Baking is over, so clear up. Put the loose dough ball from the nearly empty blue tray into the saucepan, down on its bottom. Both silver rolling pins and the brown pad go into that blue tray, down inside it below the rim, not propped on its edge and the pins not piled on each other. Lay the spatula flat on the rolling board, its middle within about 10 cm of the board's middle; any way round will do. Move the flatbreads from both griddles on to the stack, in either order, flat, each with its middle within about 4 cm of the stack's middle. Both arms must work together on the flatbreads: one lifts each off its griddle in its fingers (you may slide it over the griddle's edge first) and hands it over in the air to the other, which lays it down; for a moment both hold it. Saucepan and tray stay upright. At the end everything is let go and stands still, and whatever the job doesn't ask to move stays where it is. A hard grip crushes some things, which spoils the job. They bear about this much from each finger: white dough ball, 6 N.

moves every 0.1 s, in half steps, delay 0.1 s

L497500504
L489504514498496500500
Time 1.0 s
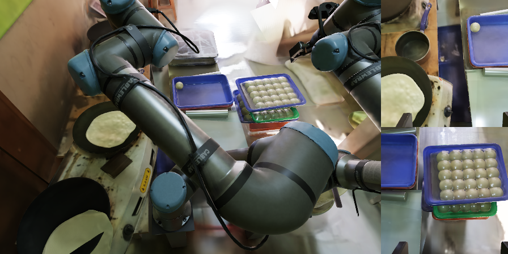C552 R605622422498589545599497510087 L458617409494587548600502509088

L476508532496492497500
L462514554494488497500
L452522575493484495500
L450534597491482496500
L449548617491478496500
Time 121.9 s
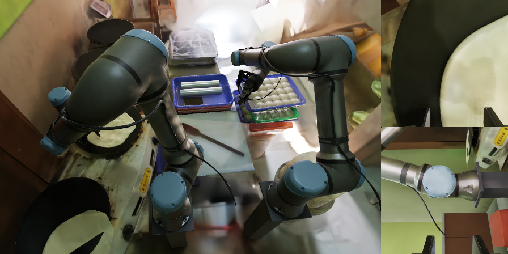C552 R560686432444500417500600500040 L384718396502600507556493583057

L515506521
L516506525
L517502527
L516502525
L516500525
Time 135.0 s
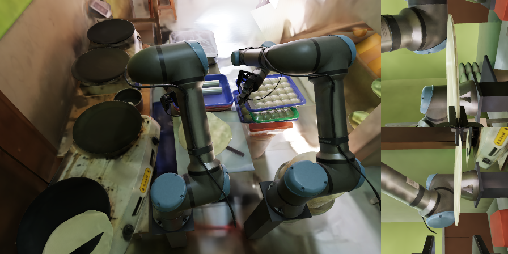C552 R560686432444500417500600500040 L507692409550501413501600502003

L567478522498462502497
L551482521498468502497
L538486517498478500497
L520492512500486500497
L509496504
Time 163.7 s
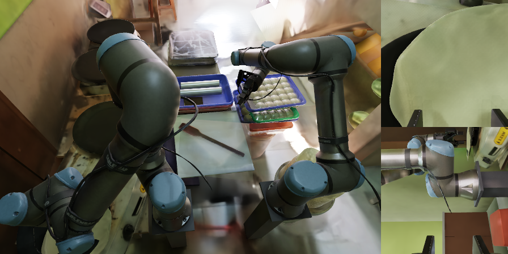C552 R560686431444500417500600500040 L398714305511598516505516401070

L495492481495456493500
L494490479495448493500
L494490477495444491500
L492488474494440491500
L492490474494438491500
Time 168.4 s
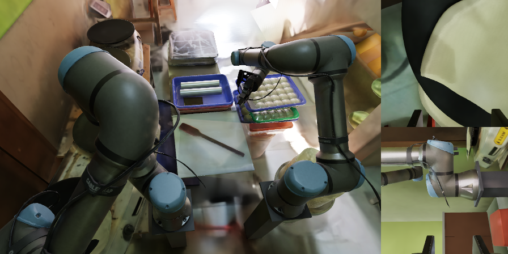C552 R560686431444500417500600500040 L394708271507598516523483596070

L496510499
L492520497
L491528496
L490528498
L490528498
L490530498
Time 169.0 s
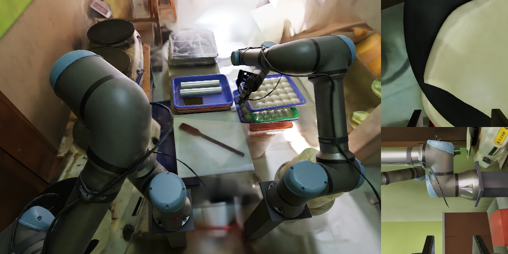C552 R560686431444500417500600500040 L393713270507598516524483596070

L490530498
L490530498
L494518499
L496518499
L496518501
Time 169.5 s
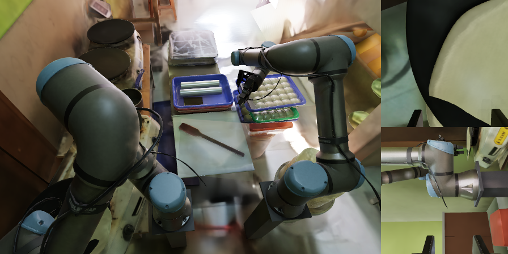C552 R560686431444500417500600500040 L391718270507598516524483596070

L496518501
L498516502
L500516500
L500514500
L501508506
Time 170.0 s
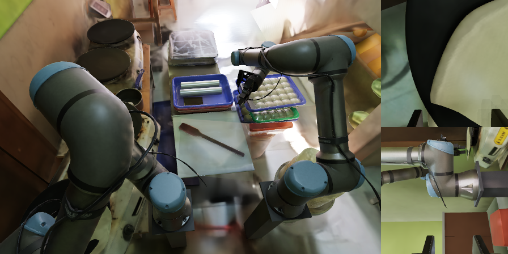C552 R560686431444500417500600500040 L390722270507598516524483596070

L504504513
L503504517
L502502511
L501500508
L503500509
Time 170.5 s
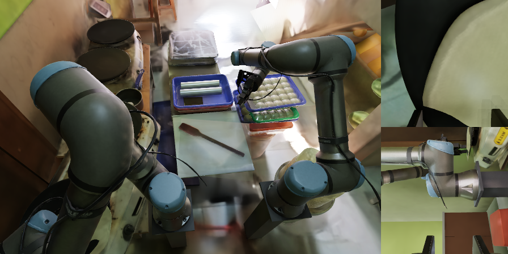C552 R560686431444500417500600500040 L391723272507598516524483596070

L502498513
L502500511
L500500510
L501500508
L501500508
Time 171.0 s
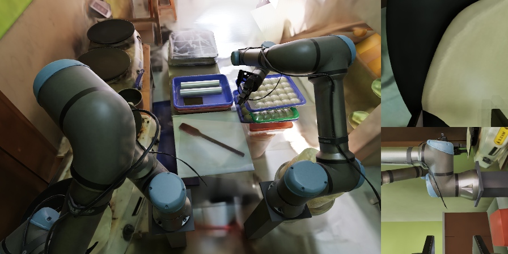C552 R560686431444500417500600500040 L391722274507598516524483596070

L501500506
L501500506
L501500506
L501500506
L501500506
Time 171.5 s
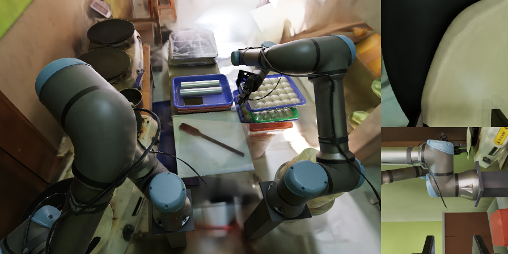C552 R560686431444500417500600500040 L392722275507598516524483596070

L501498506
L501500506
L501500506
L503500509
L503500509
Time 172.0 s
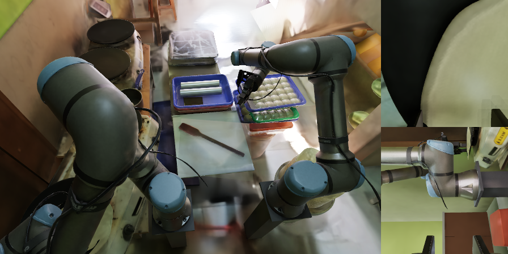C552 R560686431444500417500600500040 L392722276507598516524483596070

L501500506
hold
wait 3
L502500511
L506498521
L507498530
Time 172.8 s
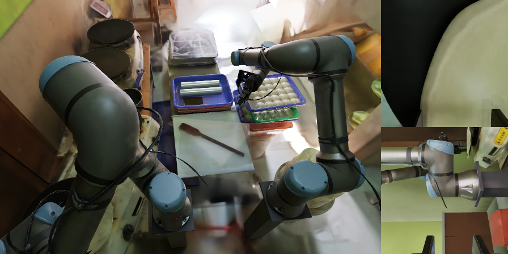C552 R560686431444500417500600500040 L392722278507598516524483596070

L507498528
L507500528
L507500528
L507498530
L507498528
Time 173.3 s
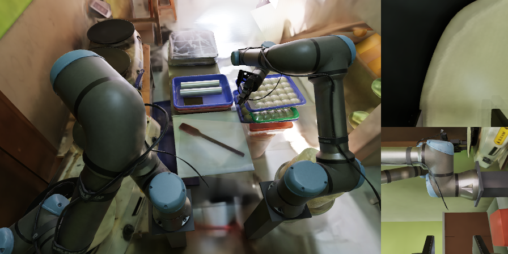C552 R560686431444500417500600500040 L394722284507598516524483596070

L507498528
L507500528
L507500530
L507498530
L507498528
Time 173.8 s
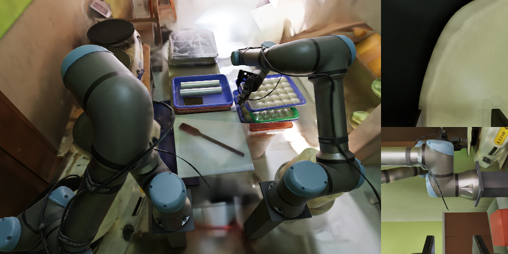C552 R560686431444500417500600500040 L395722291507598516524483596070

L508498526
L507500517
L505500517
L503500517
L505500519
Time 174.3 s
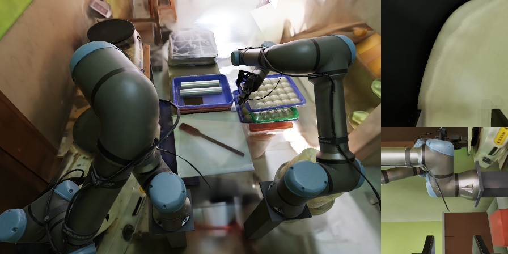C552 R560686431444500417500600500040 L397721296507598516524483596070

L505496517
L505492517
L504482513501506496500
L503476507499512494500
L502470502498524489500
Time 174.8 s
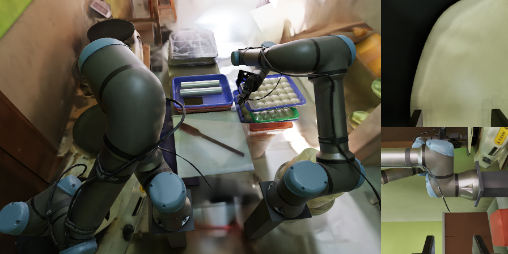C552 R560686431444500417500600500040 L398719299510598516526482595070

L503472505496530489500
L502482502497522491500
L502492500499508496500
hold
hold
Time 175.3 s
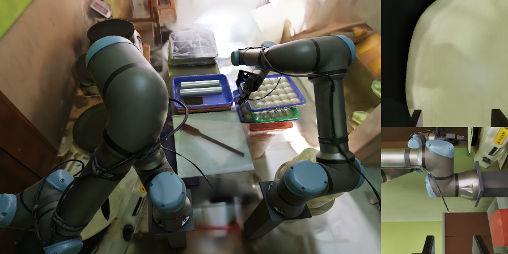C552 R560686431444500417500600500040 L398715300517598513537481591070

hold
hold
L505498507500506498500
L523494529497524491500
L549488557495550481500
L575476578493574470500
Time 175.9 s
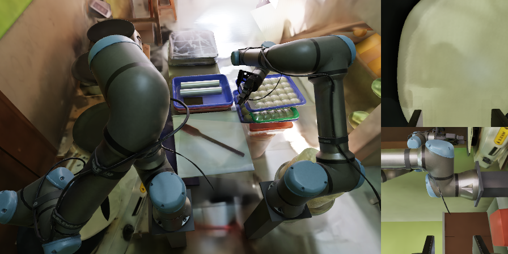C552 R560686431444500417500600500040 L401714303521597511544481588070

L597466584491592462500
L606450576487606457500
L607440560486612455500
L598432542484612454500
L583430527483604456500
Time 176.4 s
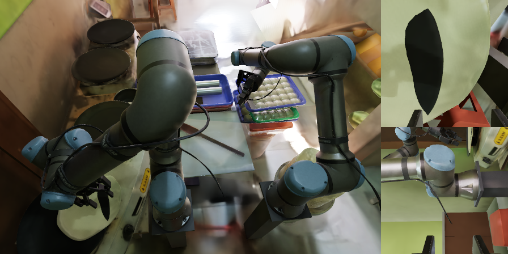C552 R560686431444500417500600500040 L423705319546585475586464537070

L562434515485592461500
L543446508487570469500
L524464502491544482500
L510484502495520493500
L502496500
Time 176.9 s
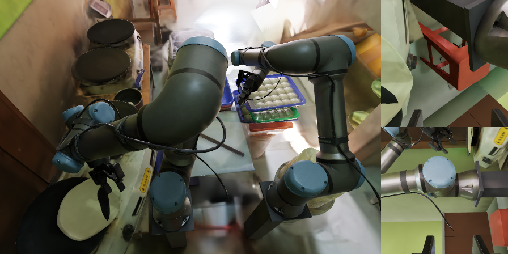C552 R560686431444500417500600500040 L434692322540569440582444490070

hold
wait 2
L498502502499506496500
L489510506496524489500
L475520516490550478500
L460530530484576467500
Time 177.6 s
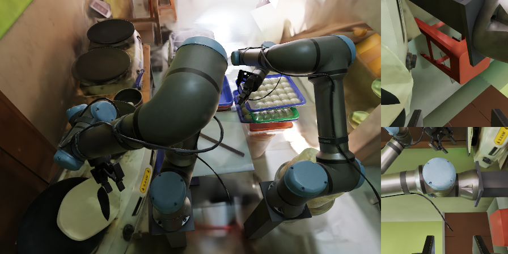C552 R560686431444500417500600500040 L433694323535565433577439481070

L453538549475592457500
L449544568470604452500
L452552587464608451500
L462556599460606452500
L473556605457598458500
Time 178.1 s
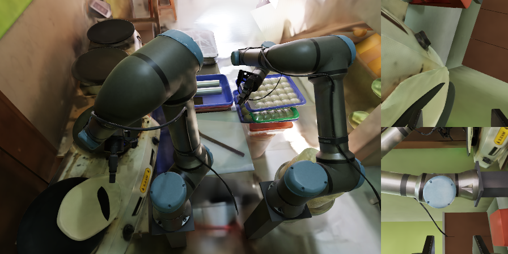C552 R560686431444500417500600500040 L423703336495542409528413458070

L486550599459584466500
L495542584466566474500
L500528555478540484500
L501514527491518492500
L501504506
